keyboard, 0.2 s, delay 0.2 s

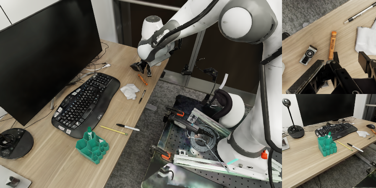R 26 681 762, -8 99 11, -78 1 -62, 41. Camera 831, 0 77 64, 100 0 0

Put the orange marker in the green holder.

> a1 f8 w8 e1
